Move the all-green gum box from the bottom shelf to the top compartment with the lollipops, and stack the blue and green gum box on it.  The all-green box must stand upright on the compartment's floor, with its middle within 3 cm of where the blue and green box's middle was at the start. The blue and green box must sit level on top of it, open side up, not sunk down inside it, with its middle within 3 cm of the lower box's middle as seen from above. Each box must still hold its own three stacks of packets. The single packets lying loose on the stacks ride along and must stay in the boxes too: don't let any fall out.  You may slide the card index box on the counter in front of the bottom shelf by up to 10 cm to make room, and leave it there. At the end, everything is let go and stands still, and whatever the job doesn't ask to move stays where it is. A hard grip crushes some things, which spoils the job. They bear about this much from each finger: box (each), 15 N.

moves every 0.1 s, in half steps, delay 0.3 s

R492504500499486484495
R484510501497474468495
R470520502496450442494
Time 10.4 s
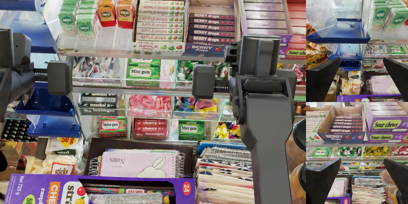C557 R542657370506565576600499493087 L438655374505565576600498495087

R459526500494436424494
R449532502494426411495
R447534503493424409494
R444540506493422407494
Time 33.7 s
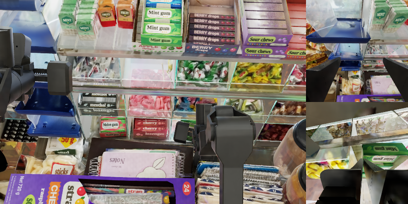C557 R542766393510582556402499520001 L438655374505565576600498495086

R499472506511490496500
R497472505512490500500
R494474499513490501500
R491474496513490503500
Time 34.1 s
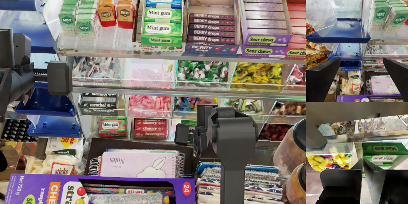C557 R542762392510580559401503514001 L438655374505565576600498495086

R494482499509496504500
R497490505
R499494506
R501492506
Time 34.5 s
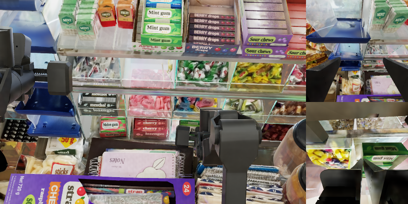C557 R541759391506576564400500509001 L438655374505565576600498495086

R501492506
R501494506
R499494506
R499498504
hold
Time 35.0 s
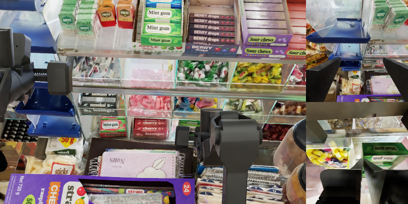C557 R541758391505576565400499508001 L438655374505565576600498495087

hold
hold
hold
hold
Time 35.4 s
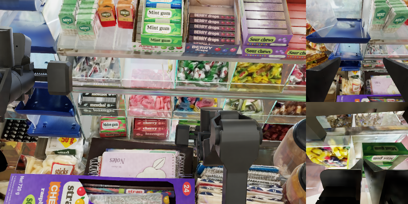C557 R541758392505575566400499508001 L438655374505565576600498495087

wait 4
R500510500494502499500
R500520502488504500500
R502524510492506502500
R503526514496508503500
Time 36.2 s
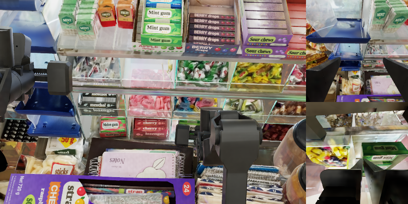C557 R541758392505575565400499509001 L438655374505565576600498495087

R503524516501510504500
R502518518504508507500
R502518512501506504500
R503518505498504500500
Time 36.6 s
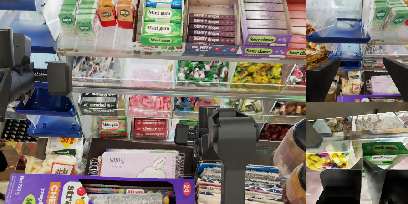C557 R541764394507579561401498514001 L438655374505565576600498495087

R498516502495502497500
R500514500493502497500
R500506502
hold
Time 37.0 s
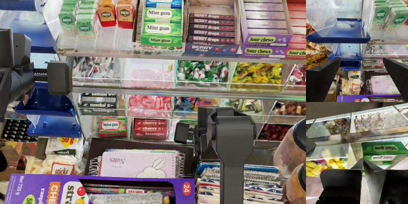C557 R541767395508579561401497517001 L438655374505565576600498495087

R500500500500500500509
R500500500500500500509
R500496498498500500507
R501492494
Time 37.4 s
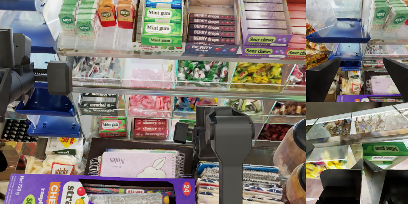C557 R541768396509580559402498517002 L438655374505565576600498495087

R500486492498496500500
R501484487496494503500
R500488492
R499496496
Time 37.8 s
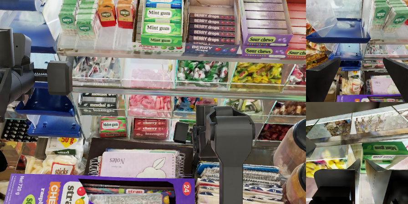C557 R541766395509581559402498518009 L438655374505565576600498495087

hold
hold
hold
R500504498498504498500
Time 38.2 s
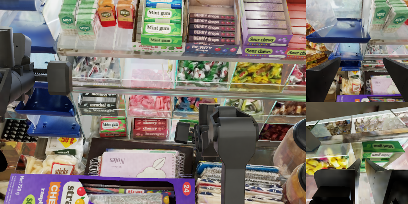C557 R541765394506581558401497515009 L438655374505565576600498495087

R498506498494506499500
R496508499494504499500
R498512500494504499500
R498512500
R498512500496502503500
R499508496495500503500
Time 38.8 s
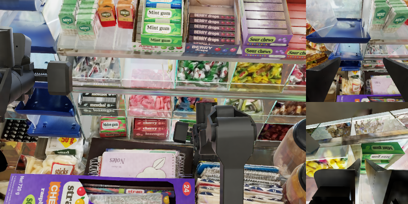C557 R541766394508583555402498518009 L438655374505565576600498495087

R501504496494500501500
R502502491492500502500
R500500492490500502500
R502502491492500502500
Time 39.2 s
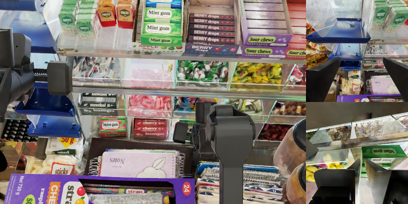C557 R541768393508585552402497519009 L438655374505565576600498495087

R502502498
R500504502502500500500
R501506506506500499500
R499506506508500498500
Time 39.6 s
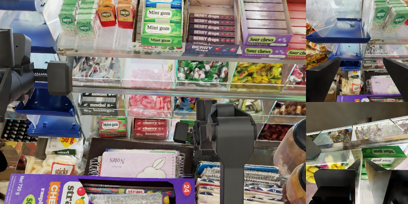C557 R541768392507587548402498519009 L438655374505565576600498495087

R501506506508502498500
R503506504508502498500
R501506506510502498500
R500506502
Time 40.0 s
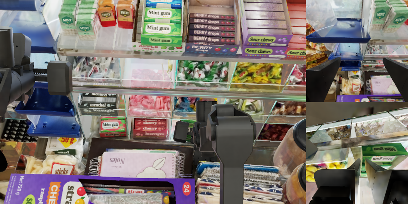C557 R541768394508584553402497520009 L438655374505565576600498495087

R501508496
R499504496498500500495
R499504496498500500495
R497504496
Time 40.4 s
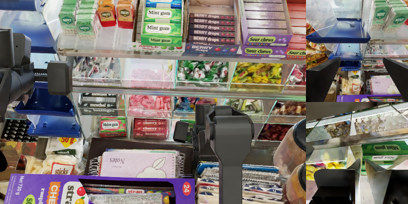C557 R541768395510581557402497520009 L438655374505565576600498495087

R499502496
hold
hold
hold
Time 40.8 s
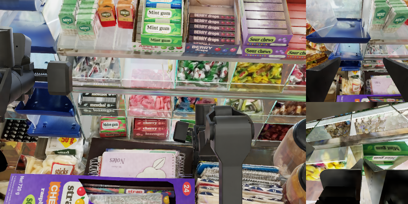C557 R541768395510581557402497520001 L438655374505565576600498495087

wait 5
R500500500500498500506
R500502500500500500505
hold
hold
hold
hold
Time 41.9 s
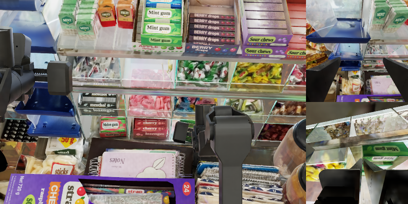C557 R541768395509582557402497520002 L438655374505565576600498495087

hold
R500500500500500500496
hold
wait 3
R502500500500500500507
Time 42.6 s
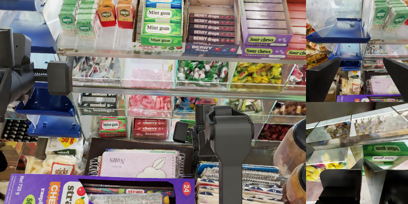C557 R541768395509582557402497520001 L438655374505565576600498495087

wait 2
R500500500500500500514
R500500498498500500506
R499502496496498501500
R499502496
R502502498498500502505
R502504498
R500502498498500500496
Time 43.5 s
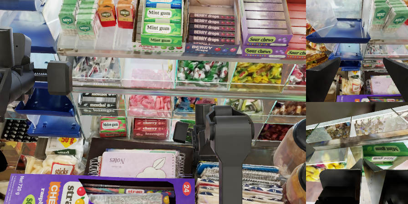C557 R541769395509582556402497520002 L438655374505565576600498495087

hold
hold
R502500500
hold
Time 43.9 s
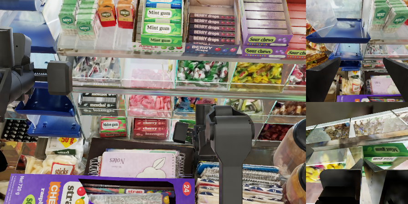C557 R541769395508583556402496519001 L438655374505565576600498495087

R500500500500500500507
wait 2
R504486497500500498500
R507474494497502496500
R505472493503498493500
R502474498508494490500
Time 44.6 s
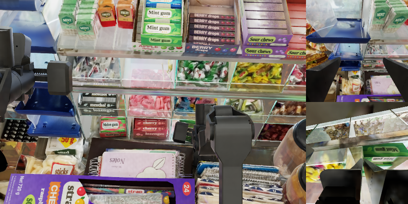C557 R541768395508583555402496520001 L438655374505565576600498495087

R500476502511492492500
R499472506511490494500
R497470505512490498500
R495470505512490500500
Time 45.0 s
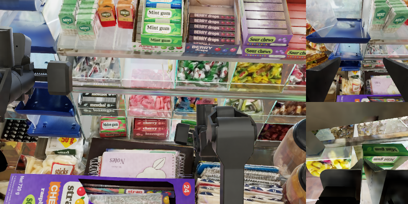C557 R542765392511582556402501517001 L438655374505565576600498495087

R490470500513490501500
R489472496515490503500
R491482498511494502500
R495488503506496501500
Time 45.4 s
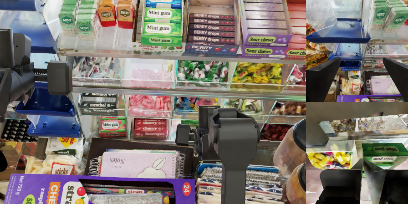C557 R542761392508578562401502512001 L438655374505565576600498495087

R495490507
R495490507
R495492507
R497492505
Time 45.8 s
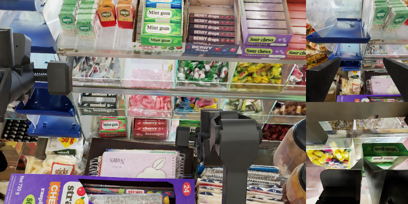C557 R541759391506576565400500509001 L438655374505565576600498495087

R497492505
R499496504
R500498502
hold
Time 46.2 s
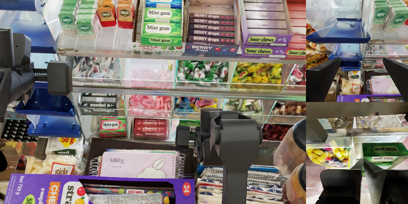C557 R541758392506575566400500509001 L438655374505565576600498495087

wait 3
R500482502506500501500
R500468500512496500500
R501456496510496500500
R499454496506496501500
R500456488496498501500
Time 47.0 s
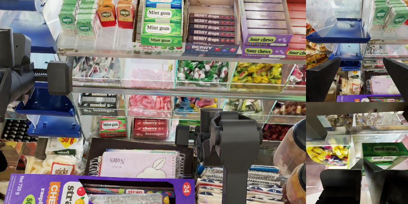C557 R541755392505572569400499508001 L438655374505565576600498495087

R499458484488498502500
R502466471480498502500
R503472465476500503500
R501476455470500504500
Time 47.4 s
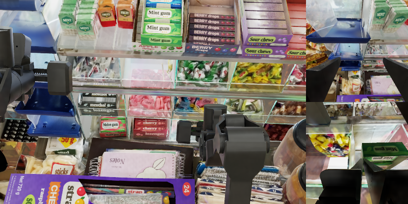C557 R541747390503572569400499506001 L438655374505565576600498495087

R504476450467502507500
R502478442460502506500
R504476440458502503500
R503470434462500502500
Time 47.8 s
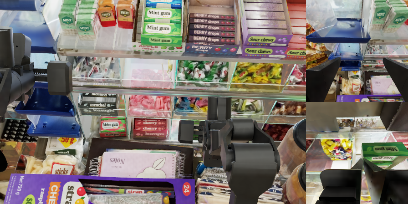C557 R541741382501585553400497506001 L438655374505565576600498495087

R502466430467500501500
R500464431478502501500
R496460433488500500500
R490462435496498501500
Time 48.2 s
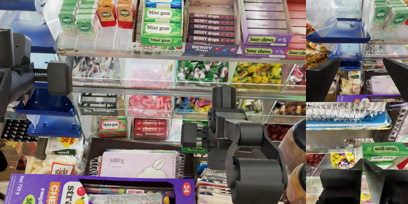C557 R542735369499596528400497508001 L438655374505565576600498495087

R483462438500496500500
R474456444506492499500
R471448449510492498500
R460430453516490497500
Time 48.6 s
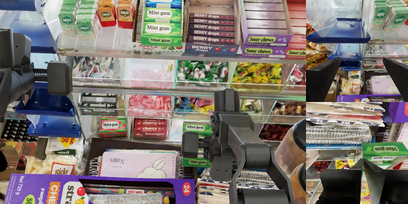C557 R540727356499597524400497506001 L438655374505565576600498495087

R450414455522488497500
R439396462528488498500
R432386469531488500500
R432382486531490502500
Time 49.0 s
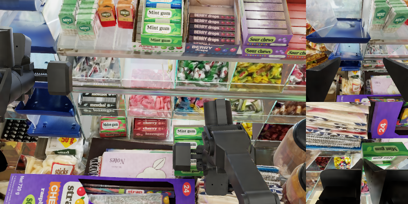C557 R533715348498595532400498500001 L438655374505565576600498495087

R432384498529492502500
R444402514525496501500
R450414527523498501500
R463440540516504501500
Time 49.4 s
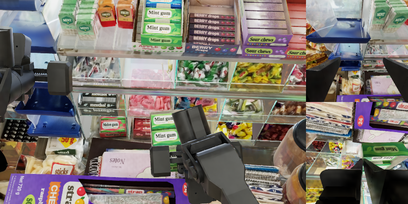C557 R518690343494585553400499491001 L438655374505565576600498495087

R473456548510506500500
R481470574508510500500
R483474593511510502500
R484482610511512504500
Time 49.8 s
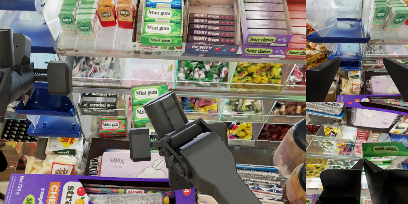C557 R510677350495578562400500492001 L438655374505565576600498495087

R485488615511512504500
R487498613511508504500
R489500606513506505500
R489510586511504504500
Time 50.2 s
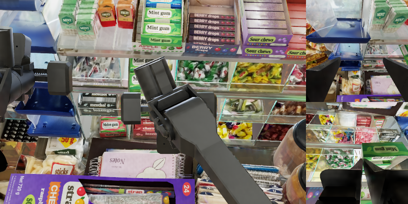C557 R507673368498574567400498498001 L438655374505565576600498495087

R490516571511502504500
R495530552510500498500
R498542541509500492500
R500552531502500491500
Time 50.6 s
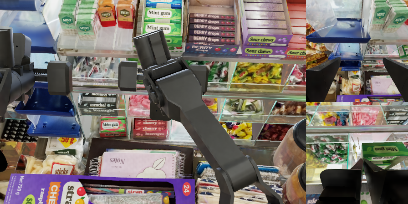C557 R505676389499568573400495503001 L438655374505565576600498495087

R501554522496500493500
R501534506492500500500
R501514496491500508500
R499498496496500509500
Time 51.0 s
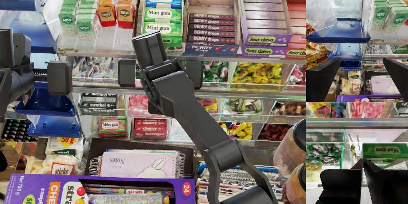C557 R505683395501566575400499502001 L438655374505565576600498495087

hold
hold
hold
R498508502
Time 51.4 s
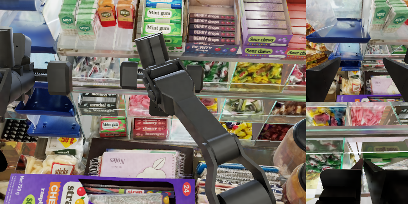C557 R505687395499569572400496502001 L438655374505565576600498495087

R499514504502500502500
R500518508
R500520508502500502500
R501510506
R502504502
R502502500500502500514
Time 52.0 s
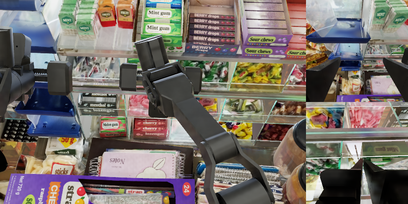C557 R504690396498568573400495502001 L438655374505565576600498495087

R500502500500500500511
R502502502500500500505
hold
hold
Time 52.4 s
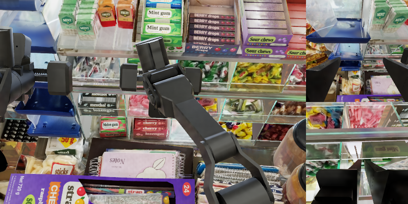C557 R505690397498567574400495502015 L438655374505565576600498495087

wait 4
R499492494504500499500
R498480488508500498500
R499468478511500494500
R500464469508500488500
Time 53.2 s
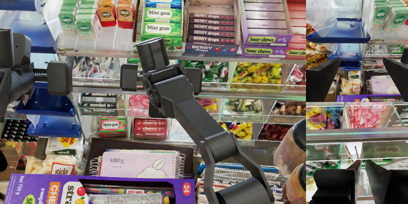C557 R505690396498567574400495502010 L438655374505565576600498495087

R503454446506496491500
R506440431507492496500
R511432436504492501500
R514430448502494500500
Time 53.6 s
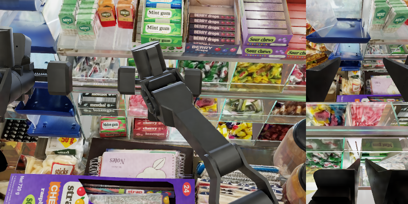C557 R504682390501563578400500501010 L438655374505565576600498495087

R521404465506498501500
R530382475510500500500
R534380487510504500500
R535388493508506500500
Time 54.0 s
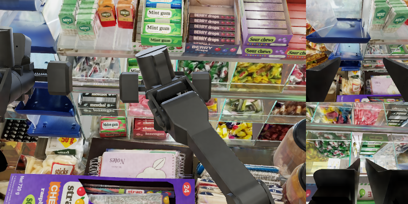C557 R507670380498561579400500497010 L438655374505565576600498495087

R527414504506508501500
R520434516506508499500
R510458527504506499500
R507468531504506499500
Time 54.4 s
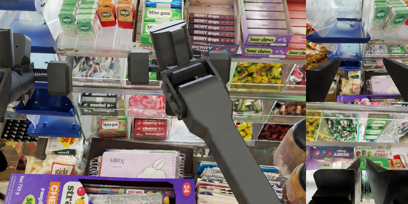C557 R514645378501555584400499501010 L438655374505565576600498495087

R504486520
R501494506
hold
hold
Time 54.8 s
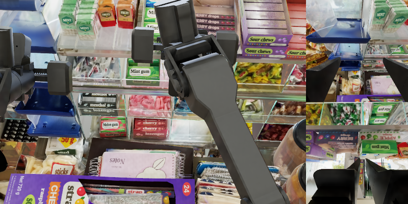C557 R515639383504553585400500505010 L438655374505565576600498495087

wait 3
R501504516504500499500
R500508531508500498500
R502512540512500498500
R501514543512500498500
R501518543508500498500
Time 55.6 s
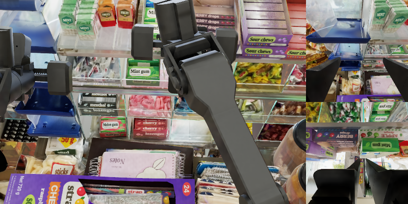C557 R515639386505551586400501505010 L438655374505565576600498495087

R500516539506500501500
R499518527
R499520516
R501512506
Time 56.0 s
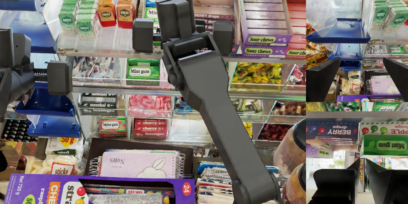C557 R516643394505545589400501505010 L438655374505565576600498495087

R502506502
R500502500500500500495
R500500500500500500495
R502500500500500500495
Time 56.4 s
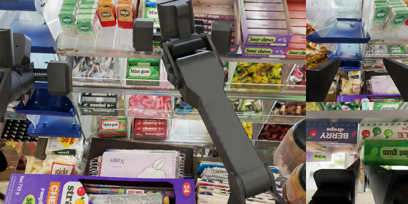C557 R515645396505545589400501505010 L438655374505565576600498495087

R502500500
hold
hold
R500498500502500500507
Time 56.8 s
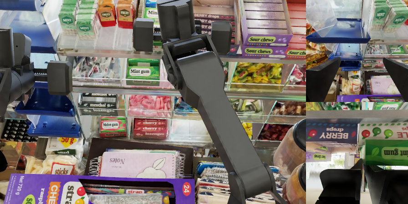C557 R515645396505545589400501505001 L438655374505565576600498495087

hold
hold
R499490496504500501500
R500474492509500502500
